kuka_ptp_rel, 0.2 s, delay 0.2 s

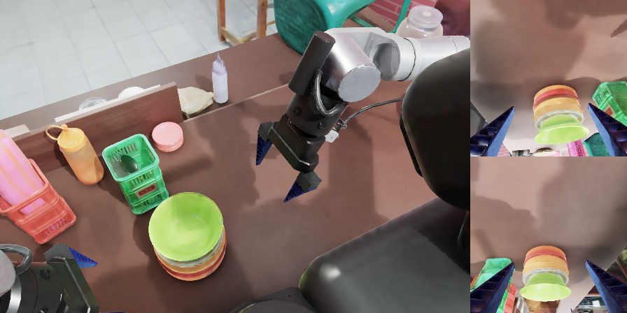R joints -80 -50 59 -107 -91 75 69, 338 -2 155, -2 31 -95, -100 -8 0, 103. L joints 112 102 93 -112 131 50 -3, 277 374 141, 14 -32 -94, 98 20 8, 103. Camera 25 242 783, 52 -26 -81, -44 -90 0

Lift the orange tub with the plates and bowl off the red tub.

R: PTP_REL {A1 0.70, A2 1.16, A3 0.94, A4 -0.23, A5 2.32, A6 -1.54, A7 2.46}
L: PTP_REL {A1 0.38, A2 0.97, A3 -0.43, A4 0.39, A5 0.51, A6 -0.78, A7 -1.21}
